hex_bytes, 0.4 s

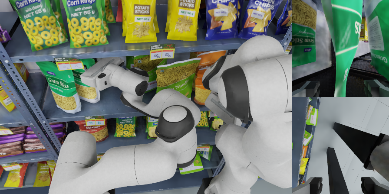R 323 800 577, -27 89 -36, 40 -23 -89, 51. L -251 606 765, -84 -2 55, -55 -1 -84, 56. Camera 865, 0 74 68, 100 0 0

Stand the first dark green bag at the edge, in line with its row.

8008008008008008004F37FF7EF73C8437FC81B3B6
